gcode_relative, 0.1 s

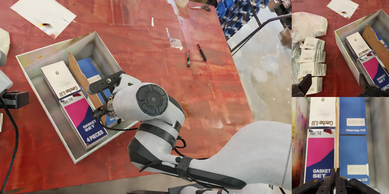R 392 96 217, 30 14 -94, 47 -88 2, 4. L 351 364 418, 51 1 -86, 1 -100 -1, 90. Camera 147 200 884, 37 -35 -86, -13 -93 33

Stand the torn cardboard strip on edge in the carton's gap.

T1 G91 G1 X0.0 Y0.0 Z-10.7 A0.0 B0.0 C0.1 S0.3
